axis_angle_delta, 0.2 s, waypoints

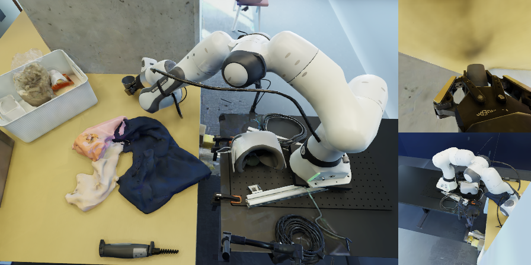R 789 -356 45, 69 -29 -66, 42 91 4, 56. Camera 394 411 889, 4 -53 -85, -100 -8 0

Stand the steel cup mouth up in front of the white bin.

position: 1.0 -0.5 -2.4; rotation: -0.86 -0.49 0.14 4.1; gripper: 1.5
